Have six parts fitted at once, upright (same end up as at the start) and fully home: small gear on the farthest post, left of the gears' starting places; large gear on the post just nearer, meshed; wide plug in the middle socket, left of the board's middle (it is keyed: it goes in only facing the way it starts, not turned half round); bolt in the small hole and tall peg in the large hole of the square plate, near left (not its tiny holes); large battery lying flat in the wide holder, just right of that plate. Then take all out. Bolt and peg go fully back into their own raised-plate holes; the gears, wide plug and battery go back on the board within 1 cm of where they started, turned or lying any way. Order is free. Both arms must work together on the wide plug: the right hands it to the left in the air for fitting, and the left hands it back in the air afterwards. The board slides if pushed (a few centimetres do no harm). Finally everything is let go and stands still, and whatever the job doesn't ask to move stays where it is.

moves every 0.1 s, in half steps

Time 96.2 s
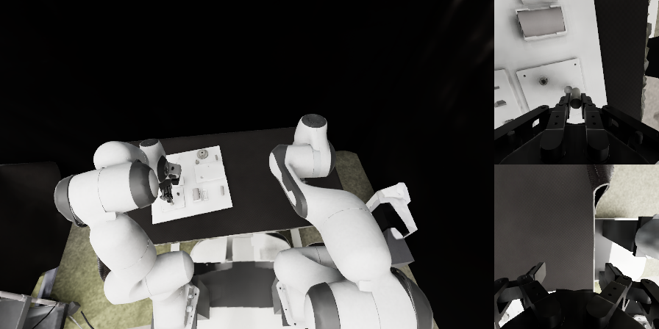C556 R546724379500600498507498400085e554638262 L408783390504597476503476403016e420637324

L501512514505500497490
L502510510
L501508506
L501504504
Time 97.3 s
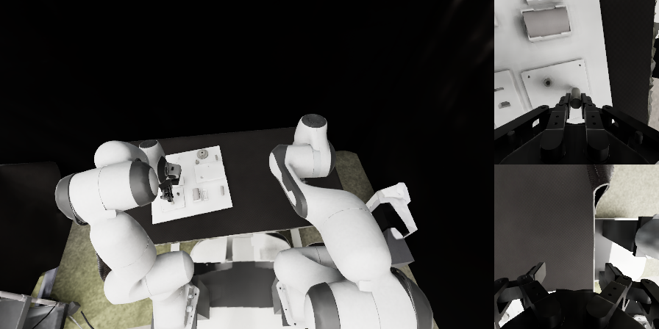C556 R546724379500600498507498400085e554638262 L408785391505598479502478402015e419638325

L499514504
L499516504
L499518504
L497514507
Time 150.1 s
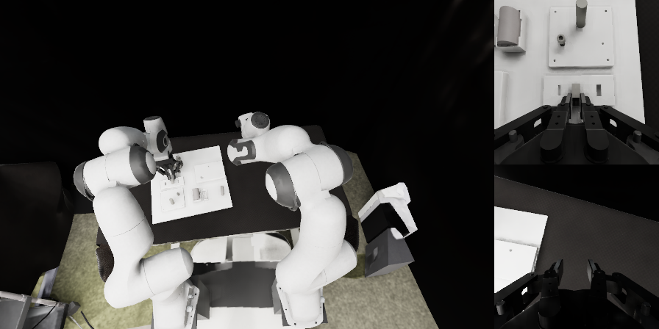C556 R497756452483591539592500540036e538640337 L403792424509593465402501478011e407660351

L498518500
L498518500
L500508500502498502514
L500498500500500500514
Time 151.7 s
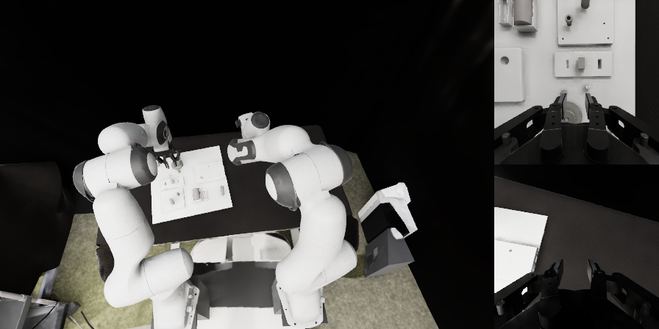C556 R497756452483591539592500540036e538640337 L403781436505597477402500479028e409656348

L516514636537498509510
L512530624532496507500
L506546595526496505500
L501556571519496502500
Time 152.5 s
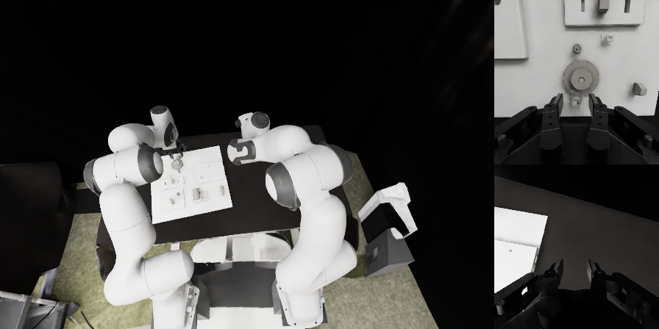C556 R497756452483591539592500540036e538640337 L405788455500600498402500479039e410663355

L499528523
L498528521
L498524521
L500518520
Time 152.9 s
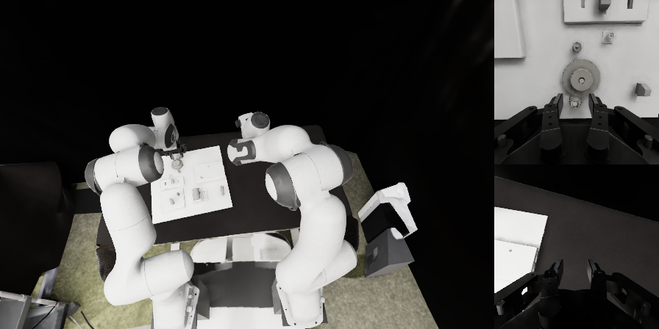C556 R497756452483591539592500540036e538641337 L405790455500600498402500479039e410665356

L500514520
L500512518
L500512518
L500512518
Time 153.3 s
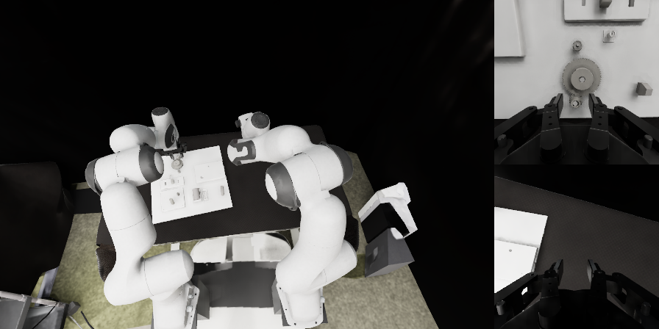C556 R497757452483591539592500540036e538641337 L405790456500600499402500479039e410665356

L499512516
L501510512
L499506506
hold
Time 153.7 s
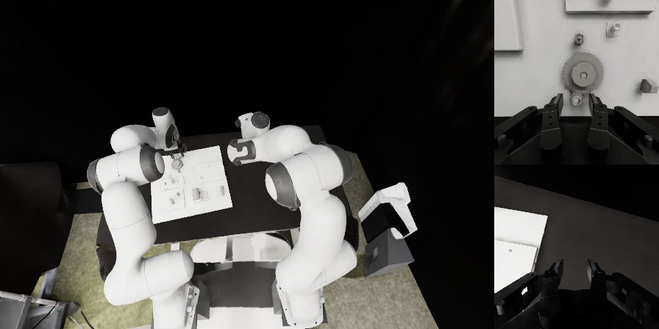C556 R497757452483591539592500540036e538641337 L405792458500600500403500478039e410667357

hold
L500496498
L502496498
L502496498
L501496496
L501496496
L501496496
L501496496
L501496496
L501496496
L501496496
L501496496
L501498496
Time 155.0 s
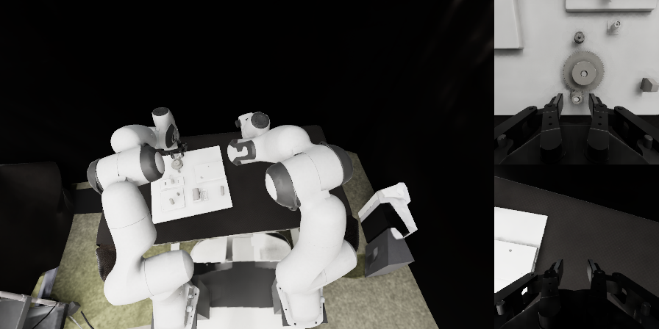C556 R497757452483591539592500540036e538641337 L405792458500600500403500478039e410667357

L501498496
L501500496
L499500494
L499500494
L499500496
hold
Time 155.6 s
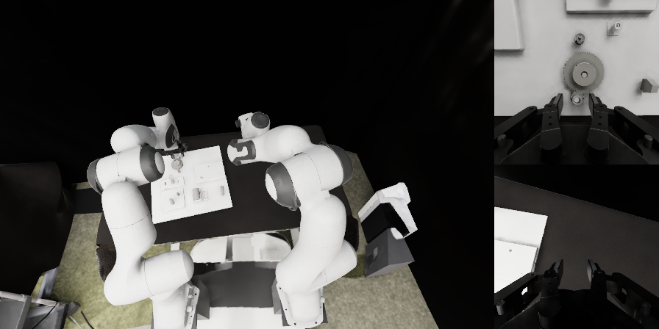C556 R497757452483591539592500540036e538641337 L405792458500600500402500478039e410667357

hold
hold
L498500498500498500461
L500498500500498500461
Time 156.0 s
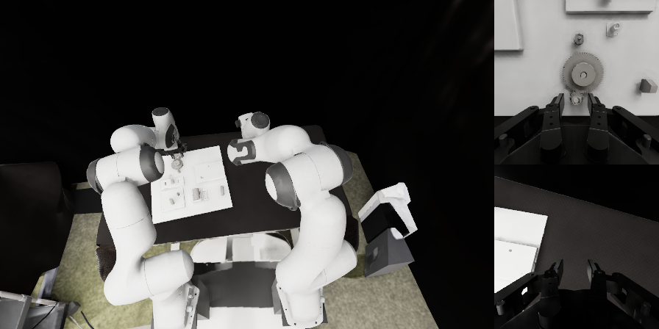C556 R497757452483591539592500540036e538641337 L405792458500600500403500478031e410667357

L500500500500500500465
L502500500500500500474
L502500500500500500483
L502502500500500500485
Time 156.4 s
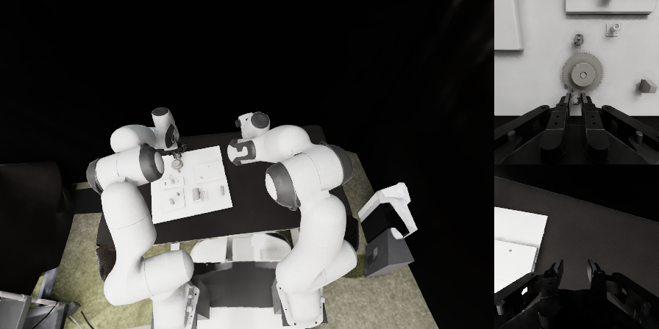C556 R497757452483591539592500540036e538641337 L405792458500600500403500477015e410667357

L502490500500500500485
L500480500500500500485
L500466500
L500454500
L500446498
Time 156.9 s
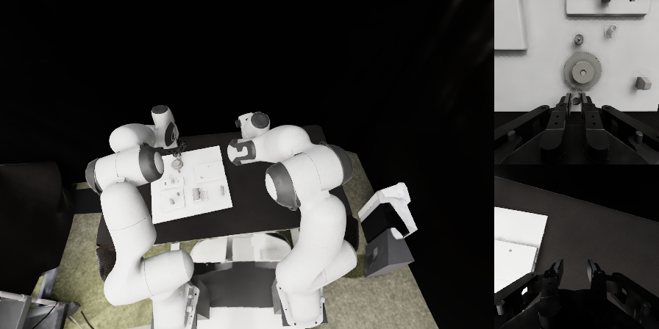C556 R497757452483591539592500540036e538641337 L405788458500600500403500478015e410665356

L502442498
L525444491
L549450481
L596468470
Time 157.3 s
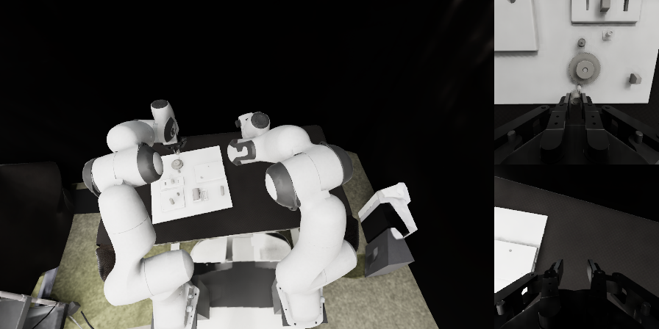C556 R497757452483591539592500540036e538641337 L408780458499600501403499478015e412660353

L633482460
L636514459
L627538463
L581556477
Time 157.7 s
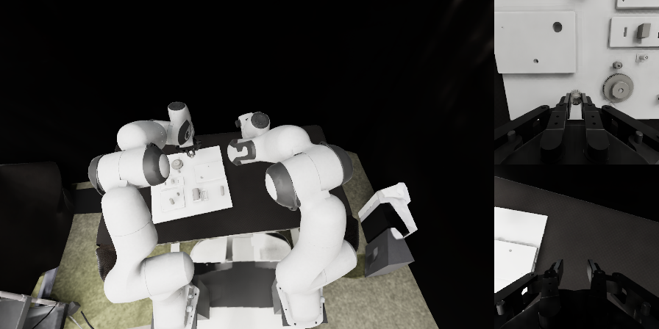C556 R497757452483591539592500540036e538641337 L428781452500600498402500478015e418657351

L539566490
L507558503
L490550512
L490542519
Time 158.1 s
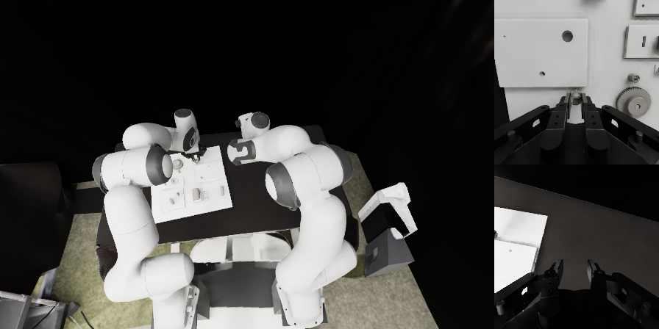C556 R497757452483591539592500540036e538641337 L432787449500600498403500478015e419658353

L494534520
L496526521
L498518521
L498514521
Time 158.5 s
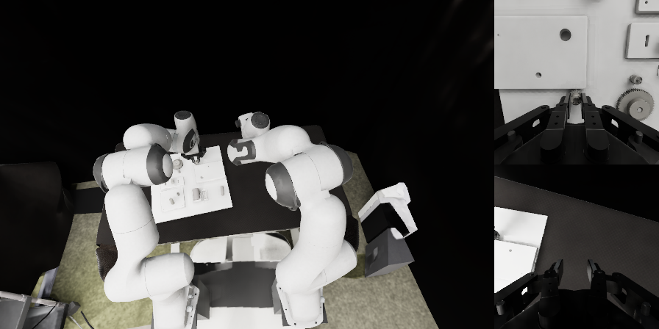C556 R497757452483591539592500540036e538641337 L431789449500600498403500478015e419660353

L498514521
L498514521
L498514521
L498512519
L499510516
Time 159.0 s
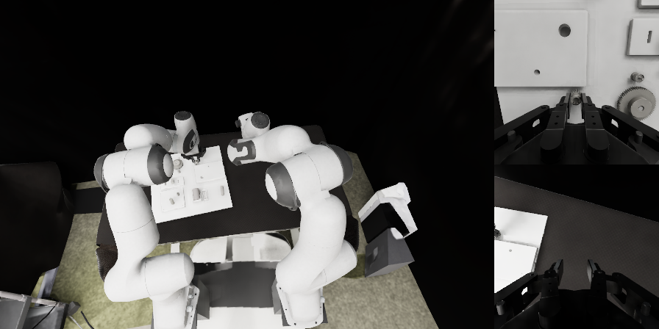C556 R497757452483591539592500540036e538641337 L431790450500600499403500477015e419660354

L501506512
L502502508
hold
hold
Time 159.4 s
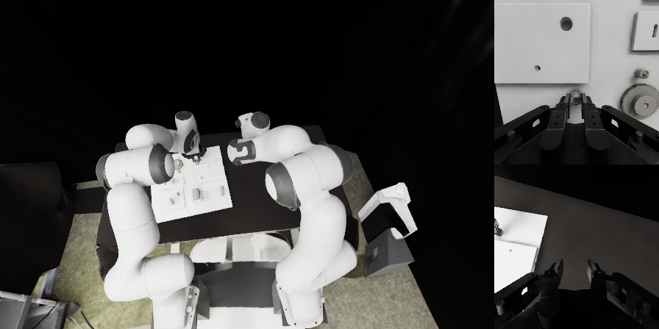C556 R497757452483591539592500540036e538641337 L431791452500600500403500477015e419662355

hold
L497498497
L499498496
L499498496
L499498496
L499498496
L499498496
L499498496
L499498496
L499498496
L499498496
L499498496
L499498496
L500504498
L500508498
L500510498
L500512498
L500506500500500500514
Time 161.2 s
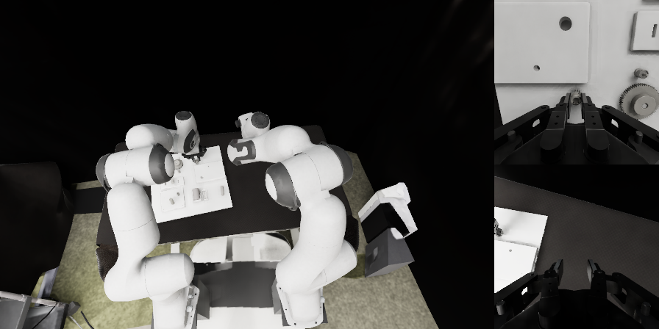C556 R497757452483591539592500540036e538641337 L431791451500600500403500477015e419662355

L500502500500500500514
L500500502500500500514
L500500502500500500506
L500492502
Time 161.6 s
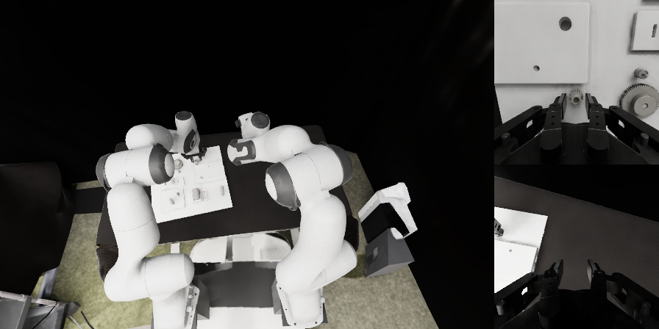C556 R497757452483591539592500540036e538641337 L431791451500600500403500477028e419661355

L500482502
L500466502
L500452500
L481446496
L461444490
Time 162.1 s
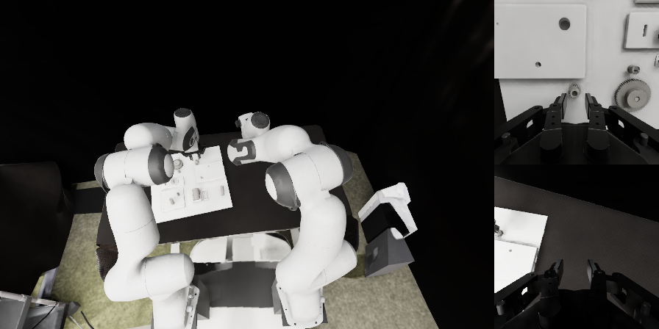C556 R497757452483591539592500540036e538641337 L430786452499600501403499477028e419659353

L421458482500500498528
L388474475499502496528
L377496469497502495525
L381510470497504495516
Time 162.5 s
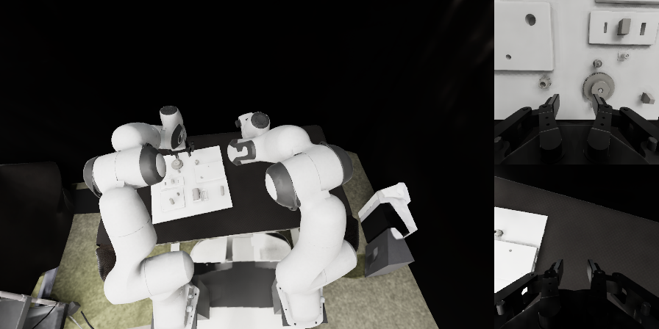C556 R497757452483591539592500540036e538641337 L416782451498600501403498476049e415657350

L419528476499504494507
L458538484499504494500
L493544495501504494500
L511546504503506493500
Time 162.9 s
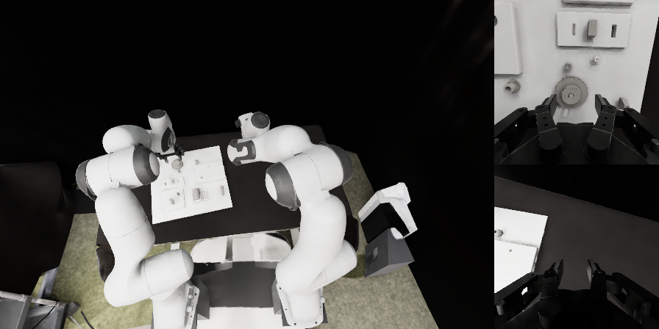C556 R497757452483591539592500540036e538641337 L403786447498600498403497475056e410657350

L514544509503506495500
L512540510503506495500
L508528510505504495500
L505518513505504497500
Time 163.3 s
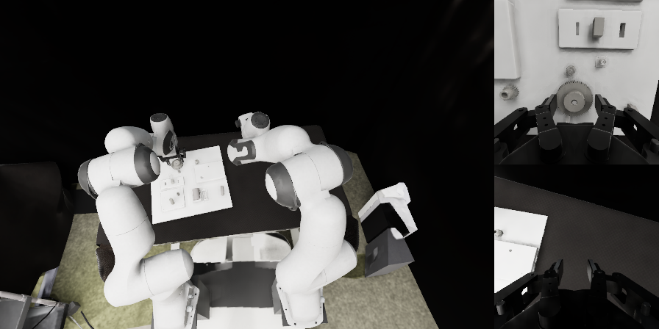C556 R497757452483591539592500540036e538641337 L405791446499600498403498476056e410659351

L503512514505504497500
L502508512503504497500
L502508512503504497500
L502508510503504497500
L502508510
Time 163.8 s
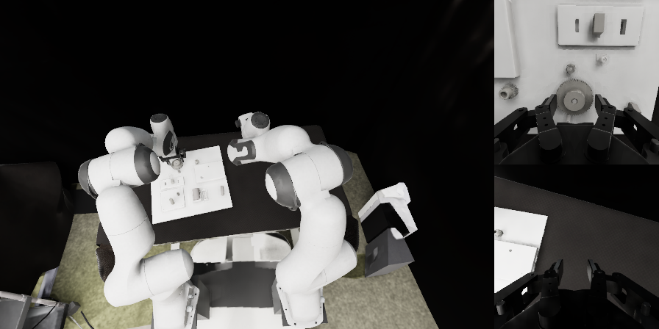C556 R497757452483591539592500540036e538641337 L404791447499600499403499477056e409660352

L504508507
L505506505
L503502505
L503498503
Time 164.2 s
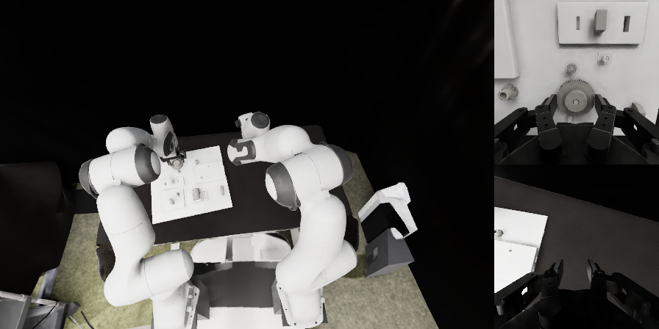C556 R497757452483591539592500540036e538641337 L405792448500600500403500477056e409660352

L501498504
hold
hold
hold
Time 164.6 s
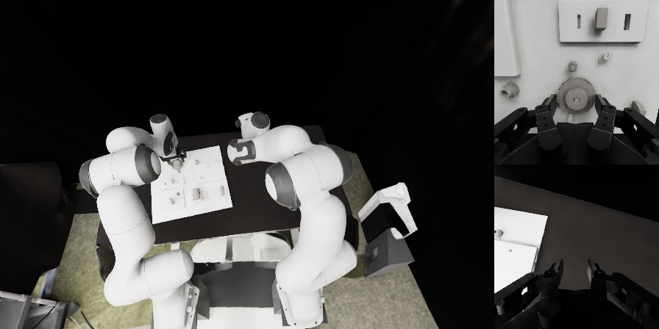C556 R497757452483591539592500540036e538641337 L405792448500600500403500477056e410660352

hold
hold
L500498498500500500460
L500498498500500500460
L500498498500500500460
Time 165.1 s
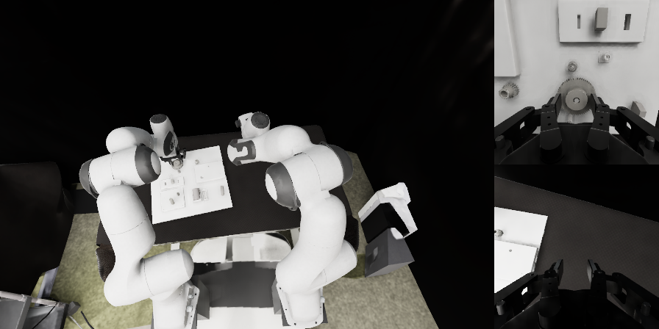C556 R497757452483591539592500540036e538641337 L405792448500600500403500477039e410661352

L500498498500500500460
L500498498500500500466
L500500498500500500469
L500490498500500500469
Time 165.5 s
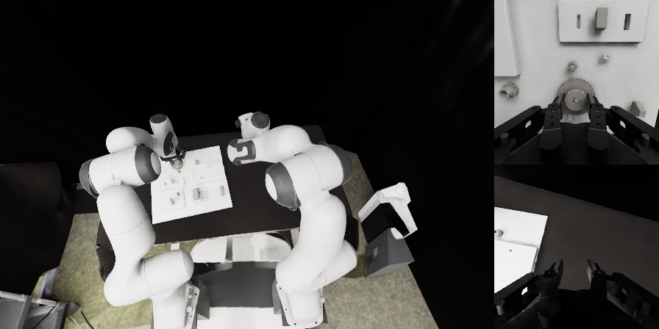C556 R497757452483591539592500540036e538641337 L405792448500600500403500477031e410660352

L500480498500500500469
L500464498
L500450498
L500436498
L502426498
L520428506
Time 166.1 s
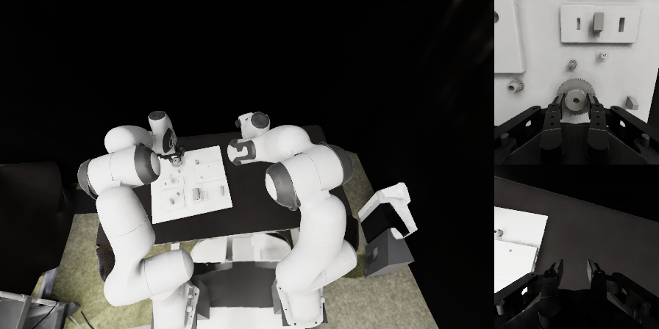C556 R497757452483591539592500540036e538641337 L405786449500600501403500477031e411658351

L540432514
L582450530
L616466545
L639484558
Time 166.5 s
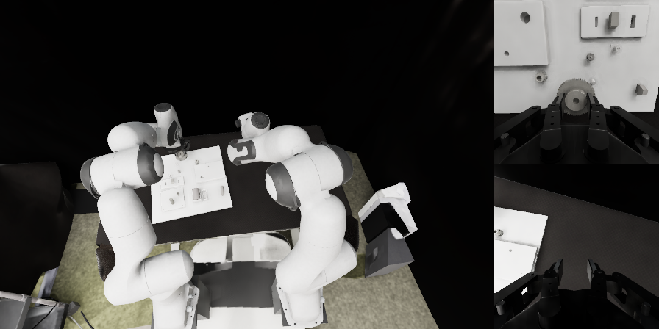C556 R497757452483591539592500540036e538641337 L415778454500600502402501479031e414657350

L649498569496496501490
L626528563496494501490
L596552557496494501490
L549568541497492503490
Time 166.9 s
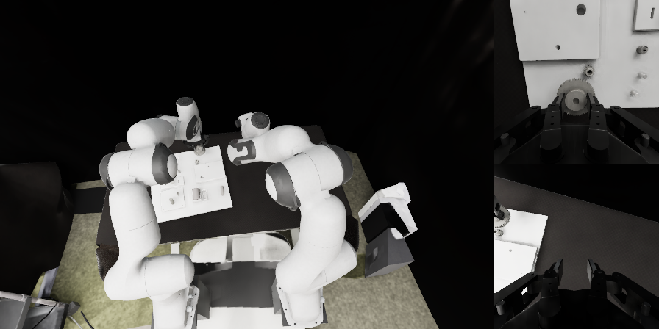C556 R497757452483591539592500540036e538641337 L437780462502600501402502480031e421662356

L514572528497492503490
L492558518499494504490
L483542516501494506490
L485526515501494506490
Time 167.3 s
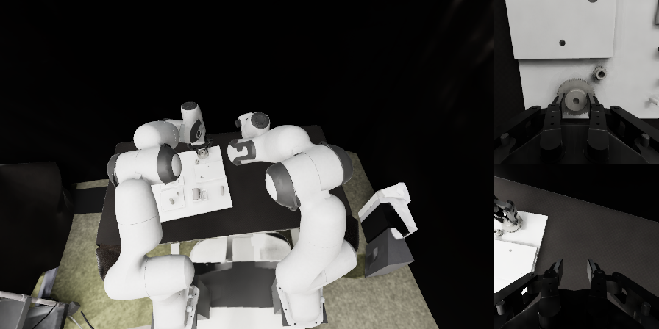C556 R497757452483591539592500540036e538641337 L438790463502600499402502479031e422669360

L491516514503496505490
L493508514503496505490
L494504511503496505490
L494502511503496505490
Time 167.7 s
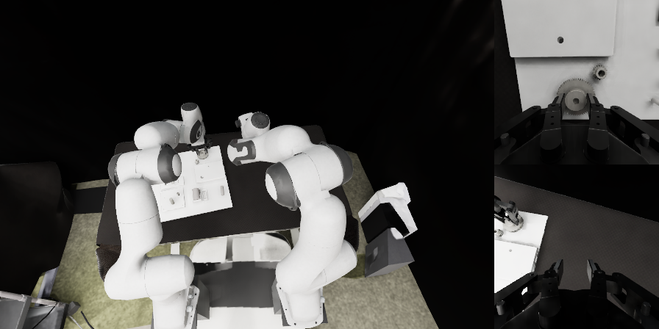C556 R497757452483591539592500540036e538641337 L438791463503600499402502479031e422670361

L494502509503496505490
L494502509503496505490
L497504507503496503490
L499504506
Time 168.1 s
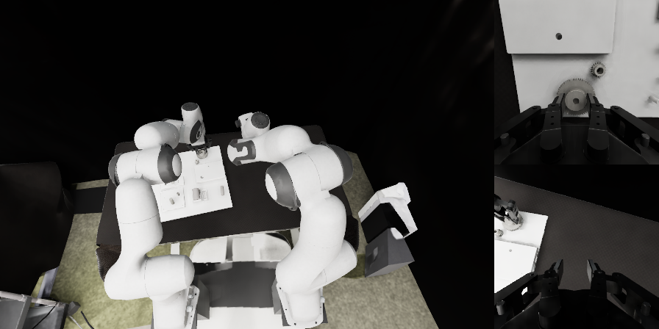C556 R497757452483591539592500540036e538641337 L437791464501600500403500478031e422670361

L501502504
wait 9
L498506498
L497512497
L497512497
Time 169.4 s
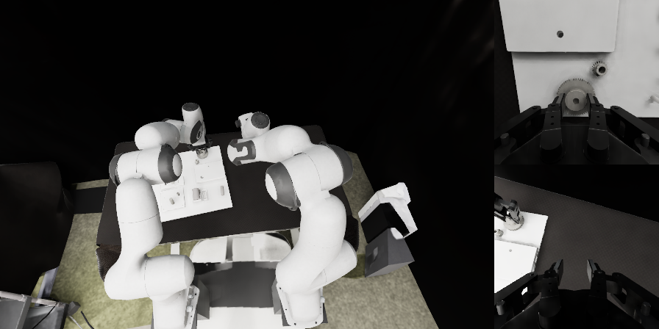C556 R497757452483591539592500540036e538641337 L437792465500600500403500477031e422671362

L498514498
L498504498500500500514
L498498498500500500514
L498498498500500500514
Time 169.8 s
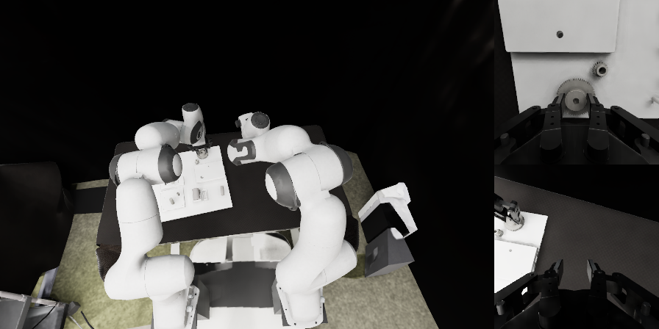C556 R497757452483591539592500540036e538641337 L437792465500600500403500477036e422671362

L498498498500500500514
L498488498500500500506
L498478498
L498462498
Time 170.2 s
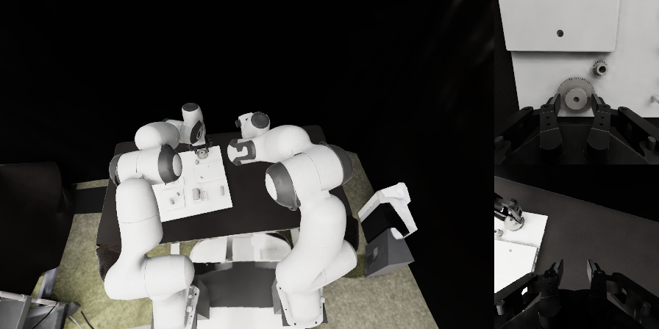C556 R497757452483591539592500540036e538641337 L437791465500600500403501477046e422671362

L497448497
L482444475494500499500
L468444454488500501500
L441454414481500498500
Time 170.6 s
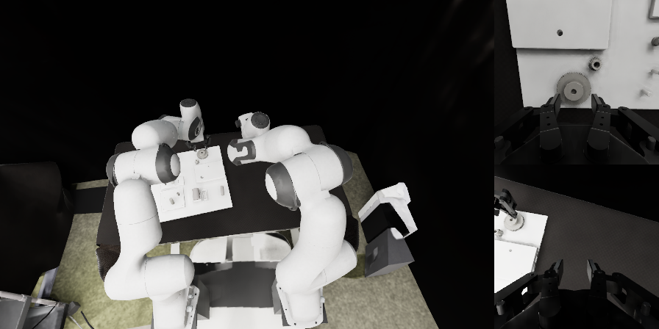C556 R497757452483591539592500540036e538641337 L436786466500600501403500476046e421669360

L420466382474502495500
L401476351467504491488
L391482333465504489488
L395484330467504487491
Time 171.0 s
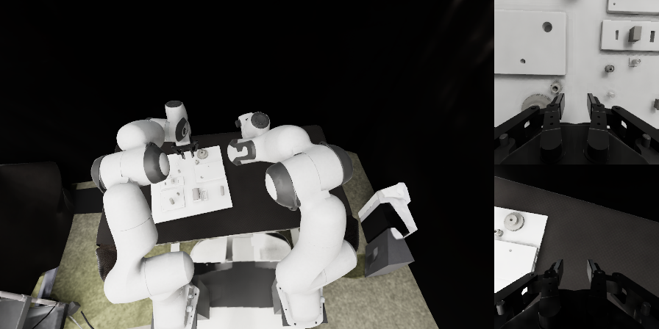C556 R497757452483591539592500540036e538641337 L419784449501599486403498475034e414662354

L403484332467504487500
L423488349470504486500
L439492368473504487500
L462506400479504488500
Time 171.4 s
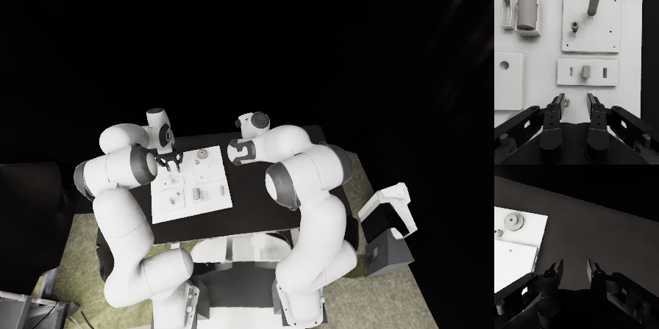C556 R497757452483591539592500540036e538641337 L404785431505596473403498475034e409657349

L480516425484504491500
L497520449488504492500
L507518464492504493500
L509518476494504493500
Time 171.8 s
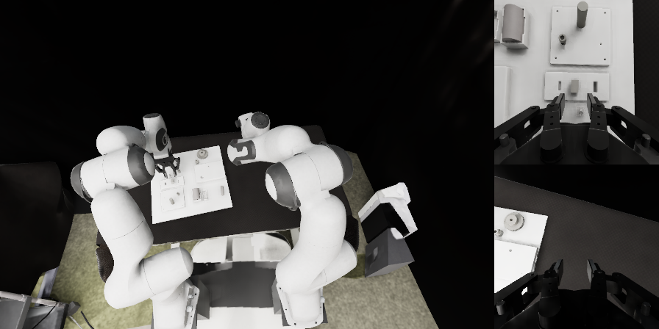C556 R497757452483591539592500540036e538641337 L402788425506595468403498476034e407657348

L508520482496504493500
L507518486497504495500
L506518489497504495500
L504514491499504494500
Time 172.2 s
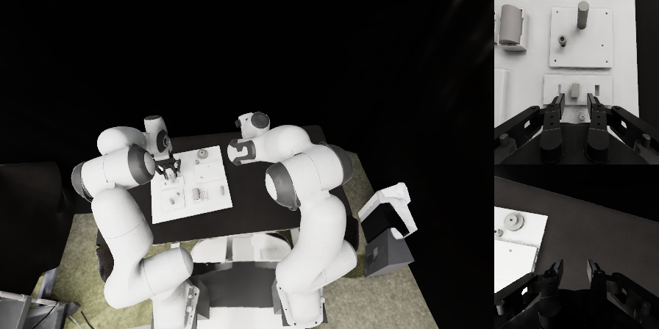C556 R497757452483591539592500540036e538641337 L402790424507594467403498476034e407658349

L503508495
L503504495
L502502498
L502502498
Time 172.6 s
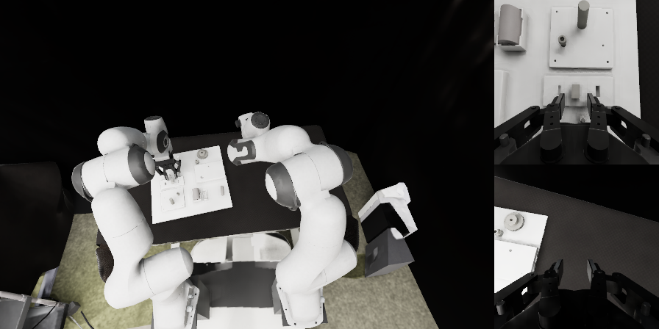C556 R497757452483591539592500540036e538641337 L403791424507594467403499476034e407658350

L502502498
L503502497
L503502497
L503500497
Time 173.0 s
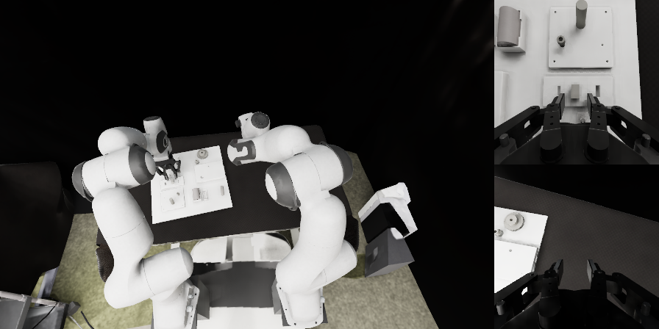C556 R497757452483591539592500540036e538641337 L403791423508594467403500478034e407658350

hold
hold
hold
hold
hold
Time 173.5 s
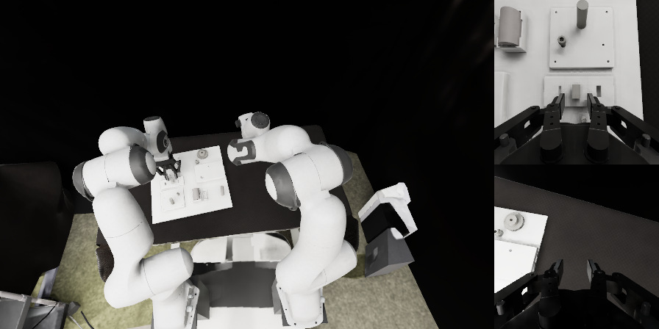C556 R497757452483591539592500540036e538641337 L403791423508594467403501478034e407658350

R492500493 L500498498500500502466
R483500487 L500498498500500500466
R456498466502496500500 L500498498500500500470
R432498447502492502500 L500498498500500500479
